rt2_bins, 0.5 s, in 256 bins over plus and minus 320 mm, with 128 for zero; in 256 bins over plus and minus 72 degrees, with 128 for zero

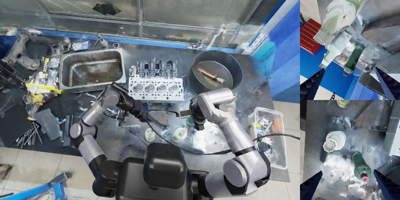R 334 -187 329, -1 10 -99, 97 22 1, 103. L 350 54 242, -16 -72 -68, 83 27 -48, 103. Camera 62 36 1165, 39 3 -92, 10 -99 1

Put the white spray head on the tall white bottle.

0 128 128 128 128 128 128 0 139 165 103 145 140 160 0
